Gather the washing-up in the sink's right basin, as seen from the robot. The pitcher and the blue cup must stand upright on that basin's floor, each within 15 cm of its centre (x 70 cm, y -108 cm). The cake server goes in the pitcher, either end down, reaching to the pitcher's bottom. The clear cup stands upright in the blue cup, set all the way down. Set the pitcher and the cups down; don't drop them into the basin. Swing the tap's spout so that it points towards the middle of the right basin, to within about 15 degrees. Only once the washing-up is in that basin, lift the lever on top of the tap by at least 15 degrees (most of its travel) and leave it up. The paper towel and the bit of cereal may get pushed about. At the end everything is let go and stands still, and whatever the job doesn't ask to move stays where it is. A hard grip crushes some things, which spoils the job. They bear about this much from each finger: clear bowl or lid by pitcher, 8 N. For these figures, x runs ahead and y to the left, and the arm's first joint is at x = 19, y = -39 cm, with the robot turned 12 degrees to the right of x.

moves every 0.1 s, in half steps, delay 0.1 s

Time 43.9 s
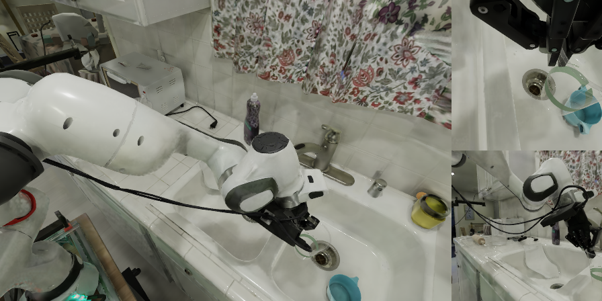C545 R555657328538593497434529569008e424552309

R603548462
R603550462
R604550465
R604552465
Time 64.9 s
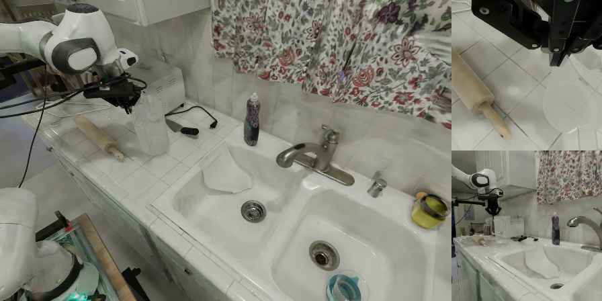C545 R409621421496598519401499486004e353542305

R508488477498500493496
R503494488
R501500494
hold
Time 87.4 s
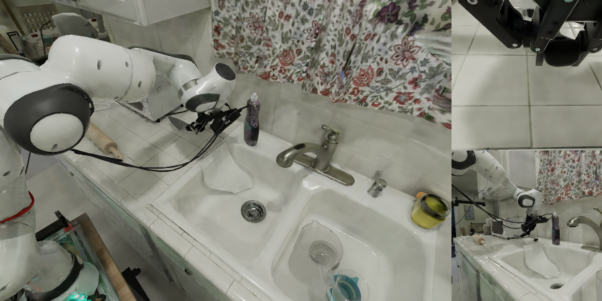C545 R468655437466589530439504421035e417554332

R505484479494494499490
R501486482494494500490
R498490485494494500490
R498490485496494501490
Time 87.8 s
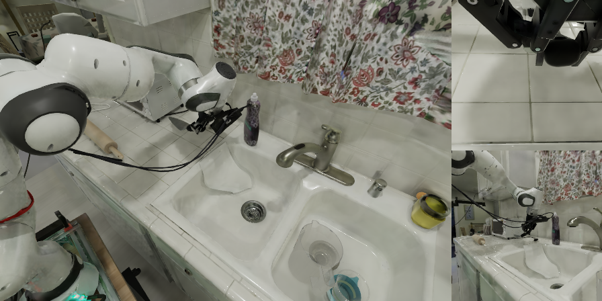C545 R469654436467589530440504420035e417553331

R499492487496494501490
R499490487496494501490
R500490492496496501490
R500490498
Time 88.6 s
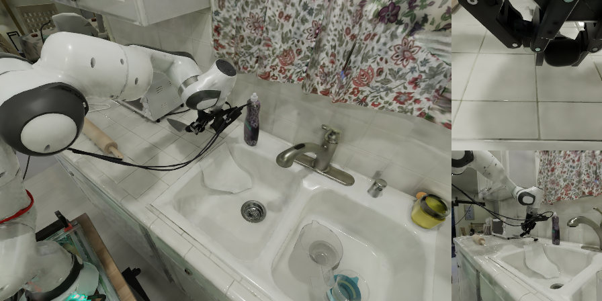C545 R468653434466590527442502418035e416553330

R503504505
R503504505
R503504505
R503504505
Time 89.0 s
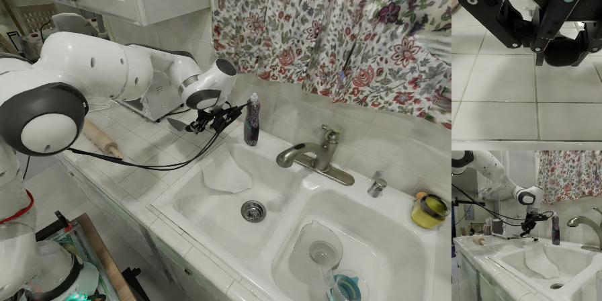C545 R469653434466590527442502419035e416553330

R501504504
R501504502
hold
hold
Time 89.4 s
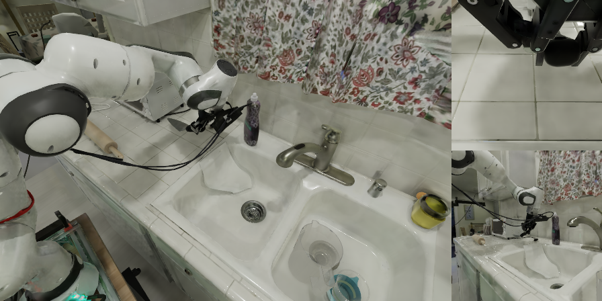C545 R469653434466590527441502419035e417553331

hold
hold
R516486477499498496490
R534474457498498491490
R546466440497498489490
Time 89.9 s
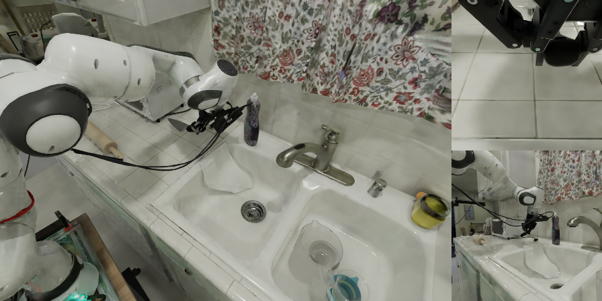C545 R470653434466590526442502419035e417553331

R552456427495498486490
R553454421495496486490
R549454422495494486490
R547456421496494484490
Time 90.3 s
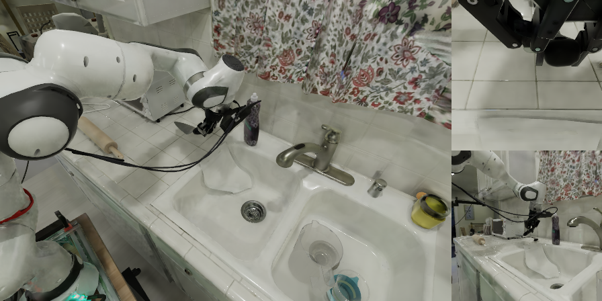C545 R478649426471592524441503419035e416552328

R547458421496492484490
R545460423496492484490
R543460420496492484490
R545460421496492484490
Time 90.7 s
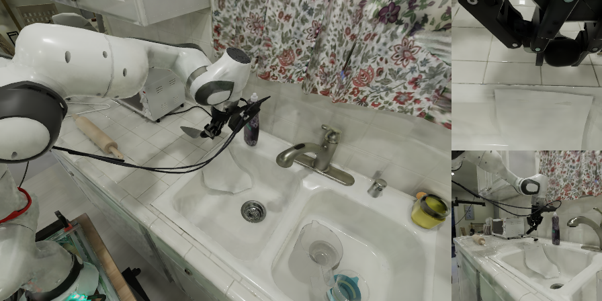C545 R488642414478595521442504418035e414549324

R543462422496492484490
R541462420494492482490
R542460418492490482490
R539462421492490482490
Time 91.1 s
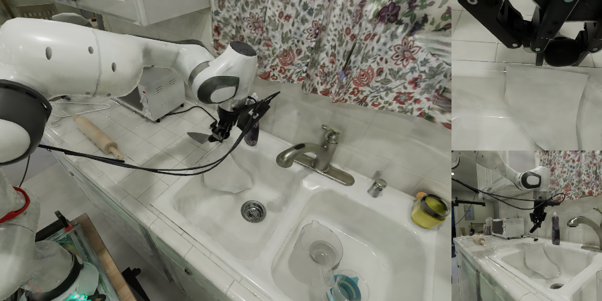C545 R496637404485597517444506417035e412547321

R537460419490488481490
R535458418489488479490
R533460420489488479490
R531458419486486474490
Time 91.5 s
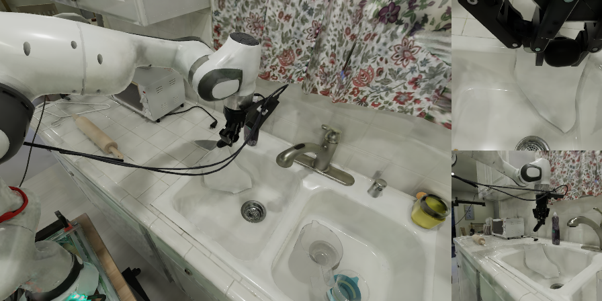C545 R504632393495599511448507415035e410545319

R530458415481484470490
R518466430484486473490
R523472434483486471490
R534474432481484468490
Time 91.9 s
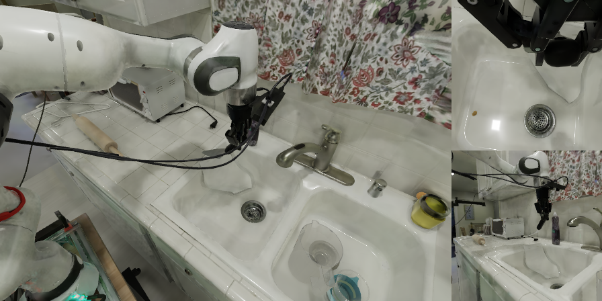C545 R510626383505600502452504412035e406544317

R531482442485486471490
R540486442486488474490
R546488440488490474490
R553488437488490474490
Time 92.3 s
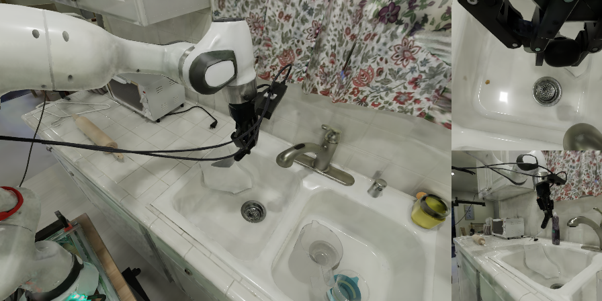C545 R518621374520597490457500410035e404543315

R558488436490492475490
R560486437492492475490
R559488441493492478490
R560488441495492478490
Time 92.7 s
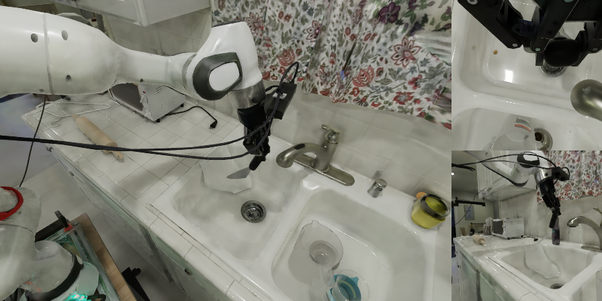C545 R527619365530594484458498409035e404543315

R564490442495492480490
R564492444495492480490
R568494445496492483490
R571496448496492483490
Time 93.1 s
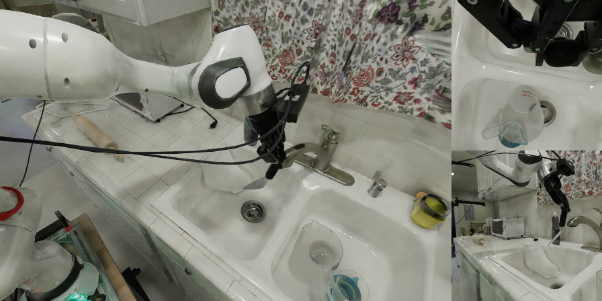C545 R537616355540590480458498409035e405543313

R571496450496490483490
R576494451494490482490
R580492452494490482490
R580490454496490484490
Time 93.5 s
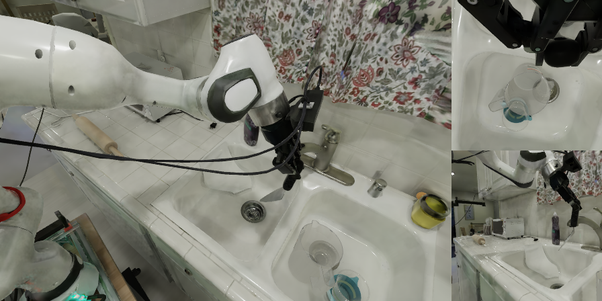C545 R547615346547585477458499409035e407543312

R582492455496490484490
R584492453496492484490
R584492455494492482490
R586494454494490482490
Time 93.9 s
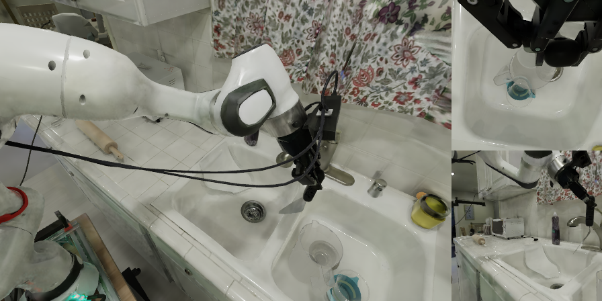C545 R559613336554580474459499409035e412545312

R586494456496490483490
R581496459496492484490
R563496473497492489490
R554500481497492489490
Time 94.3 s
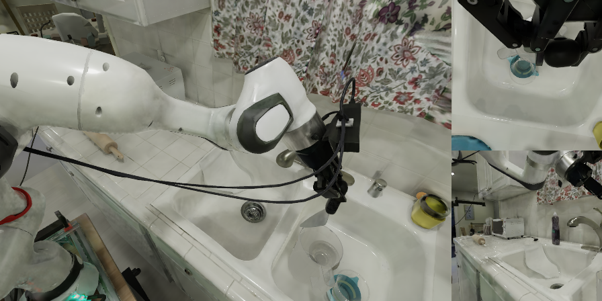C545 R568613328559576473459499409035e417548311

R549504488499492489490
R544504489498492491490
R540506490500492492490
R535504492500492492490
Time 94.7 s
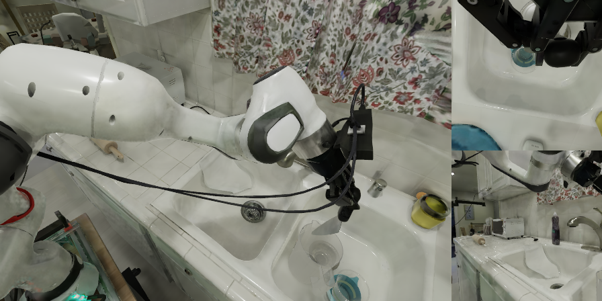C545 R575614323562573471460499408035e421550311

R533502494500492492490
R528502495500492492490
R528502497500494492490
R526502496500494494490
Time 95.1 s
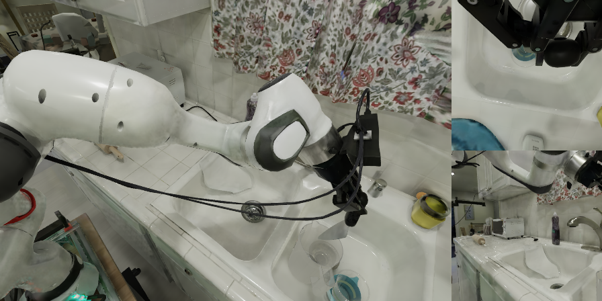C545 R578615321564572471460499408035e424551311

R523500500500494494490
R520500503501494494490
R515498506501494494490
R513498507501494494490
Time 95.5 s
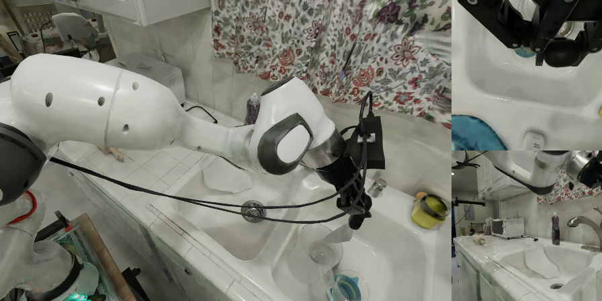C545 R580615320564571471460498408035e425552311

R511496507501494494490
R511496507503494495490
R507498504503496497490
R503500503
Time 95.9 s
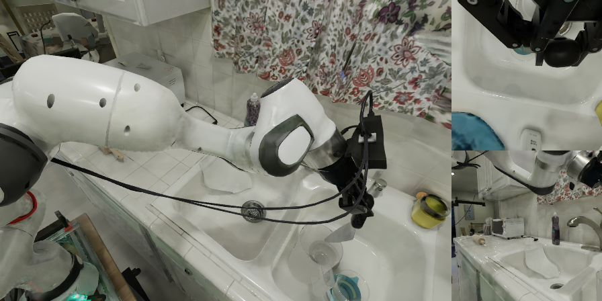C545 R581615320566570472462499408035e425552311

hold
R497502503
R497502503
R496502501
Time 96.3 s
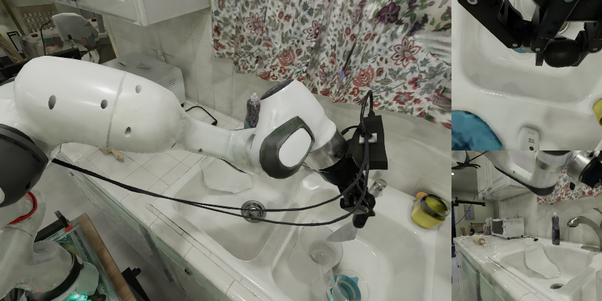C545 R582614321567569473463500407035e426553311

R496502501
R496502501
R496502501
R496502501
R496502501
R495532503
R493562502
R493580502
R493592502
R496594501
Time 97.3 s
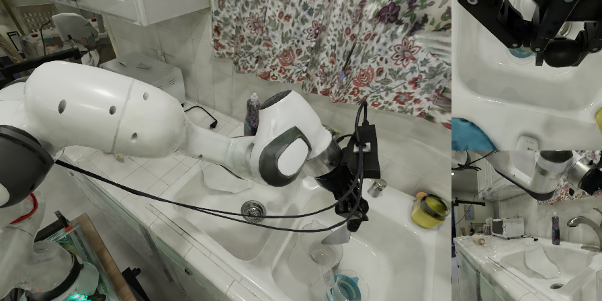C545 R581623321566571474464500407035e427554311

R496586501
R496586501
R496586501
R496582501
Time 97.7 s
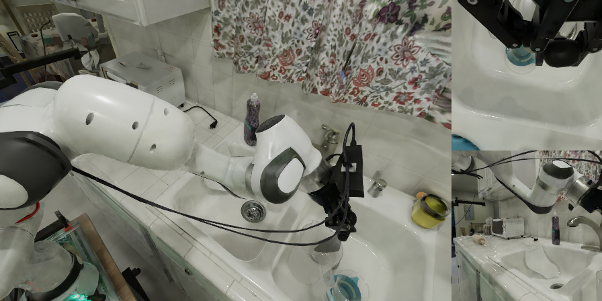C545 R580637321566571474464500407035e430557313

R498586501
R498588501
R498584501
R498580501
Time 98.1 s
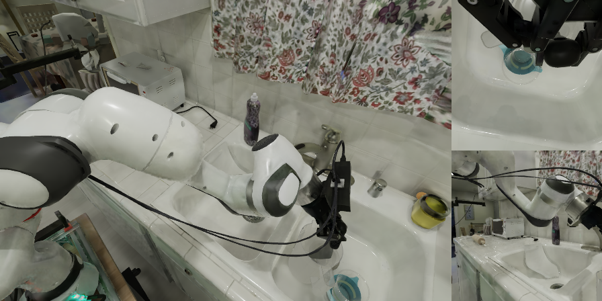C545 R579651322566571474463499407035e434560315

R500570502
R500558502
R502546500
R504536501
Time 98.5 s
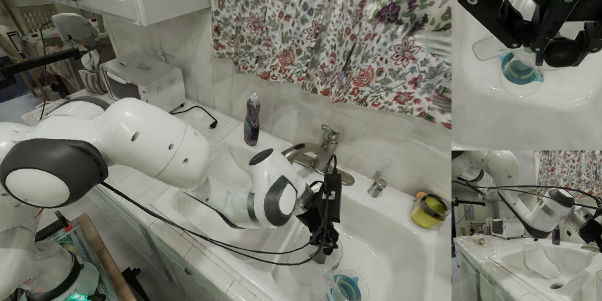C545 R578662322565571474463499407035e438564317

R506520500
R508516500
R508514500
R510514502
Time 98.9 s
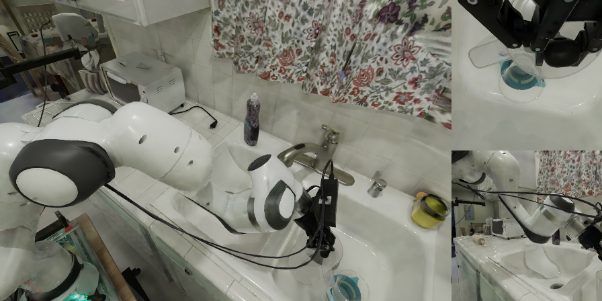C545 R577666322565571474463499407035e439566318

R510516502
R510518502
R510518502
R512512501
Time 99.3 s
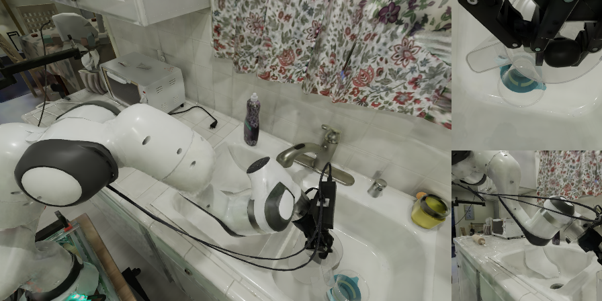C545 R577669322565571474463499407035e440567319

R514506502
R514500502
R514496502500500494490
R514496502500500494490
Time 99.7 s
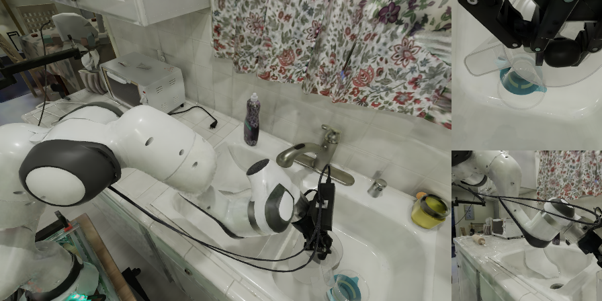C545 R577671322565571474463499407035e440568320

R512498501
R512500501
R508500502
R506500501
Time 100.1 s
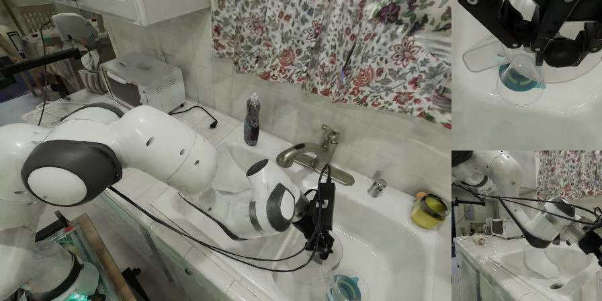C545 R578670322566570473463500407035e440568320

hold
hold
hold
hold
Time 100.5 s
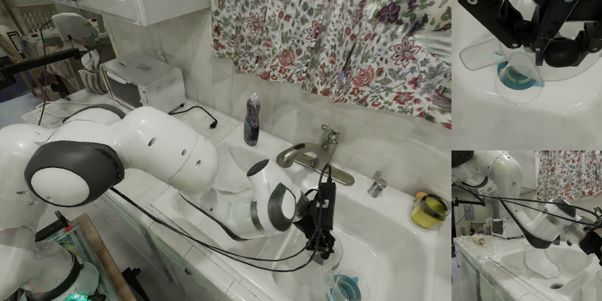C545 R579670322567569473463500407035e441569320

hold
R498500500500500500517
R498500500500500500517
R498500500500500502517
R496500499500500502510
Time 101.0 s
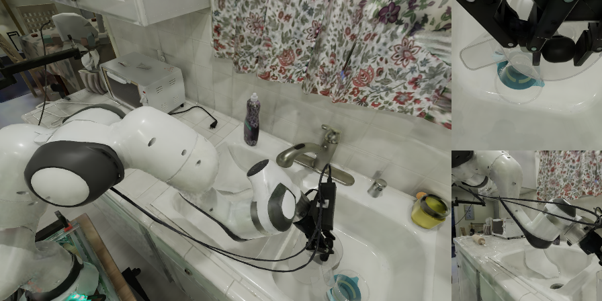C545 R579670322567569473463500407046e441569320

hold
R496502499
R496502499
R496502499
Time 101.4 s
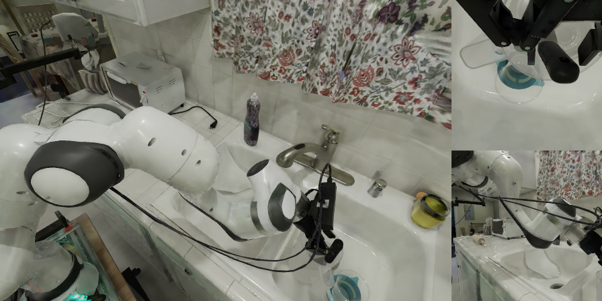C545 R579670322567569473463500407052e441569320

R496502499
R496502499
R496502499
R496502499
R483476504
R469450509
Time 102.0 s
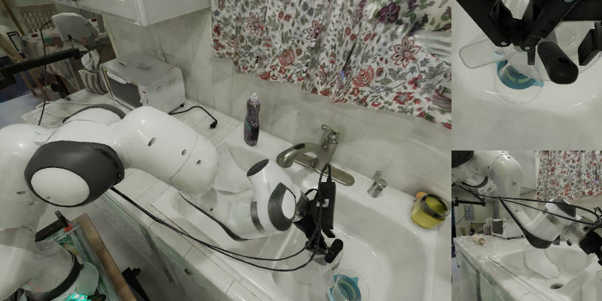C545 R579670322567569474464500407052e441568320

R447432507505510505500
R427422502510518509500
R408426495517526515500
R397432490522532520500
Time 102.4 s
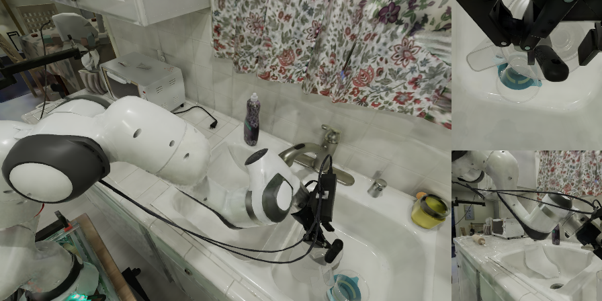C545 R576663324566570473461502408052e437564319

R392442487526538521536
R392446487530540520536
R395450490530542518533
R399454491533542517524
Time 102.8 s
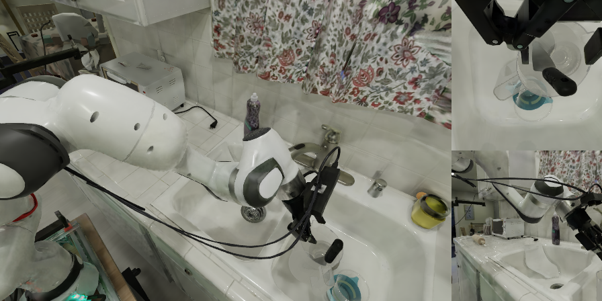C545 R563653324553580472442510419068e426554314

R405456492534542513515
R408456495534542511507
R414456497533544508500
R417454501533546507500
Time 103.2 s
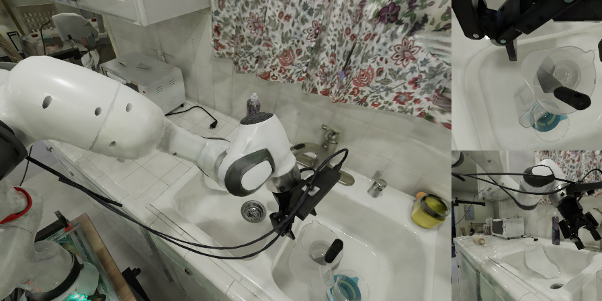C545 R551646324542588478426518435088e417548311

R421454509534548505500
R424452514536550503500
R429450521537550501500
R432450524537550499500
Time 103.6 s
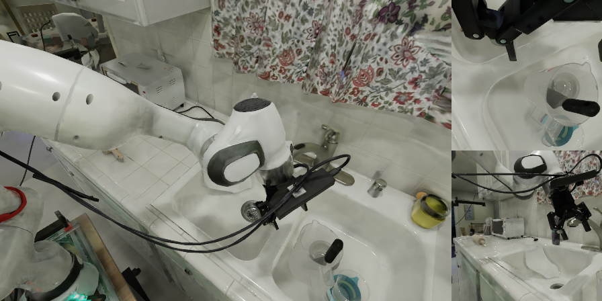C545 R542639326535592486414526457088e409544309

R436448533535550499500
R440448540537550501500
R447446553537548501500
R456446561537548501500
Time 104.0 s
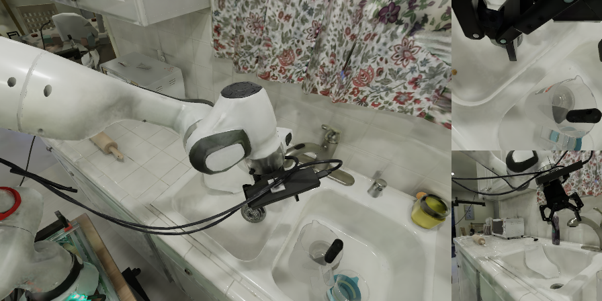C545 R535631333533594496407532483088e401541307

R466450570536548503500
R474454576538548504500
R488460579538548506500
R498462580538548506500
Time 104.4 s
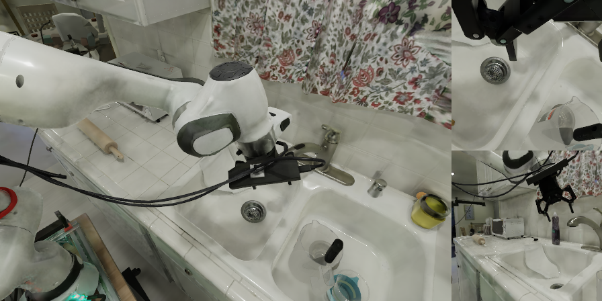C545 R530624344533594507406533510088e396540307

R512470575538548506500
R522476574540546506500
R533486566540546506500
R544494563538548504500
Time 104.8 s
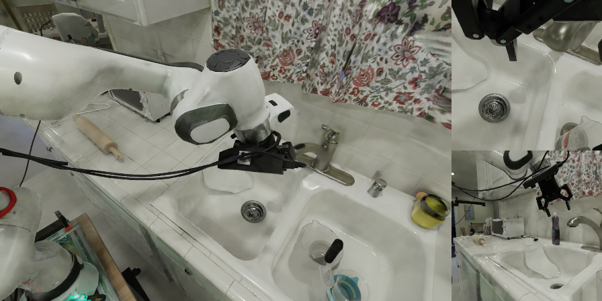C545 R529620354533593517409527532088e396540307

R554506557537548499500
R558512554538548497500
R561520553538548495500
R560524548538548495500
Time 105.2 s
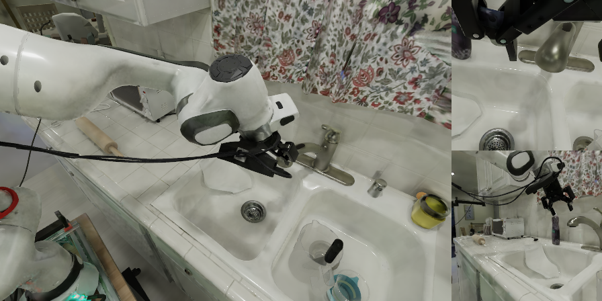C545 R534620364538588528420516558088e399541309

R559532542537546493500
R555536537533542492500
R544532528527536492500
R538530522520528495500
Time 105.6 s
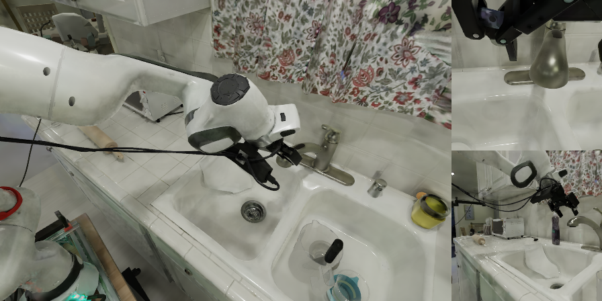C545 R542624370547581535434506575088e404542312

R531526516514522495500
R528522513512518495500
R524518510509514496500
R522516510507512496500
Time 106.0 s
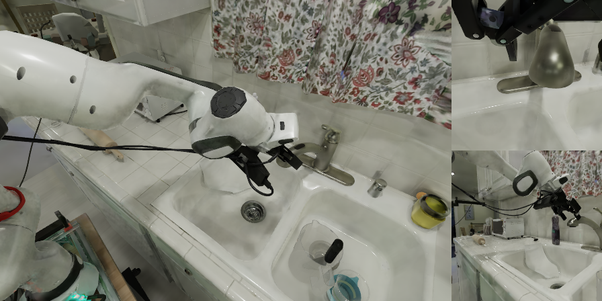C545 R546627372552578536441503581088e408544314

R522516510507512496500
R522514510507512496500
R522516512507512496500
R518512509505510497500
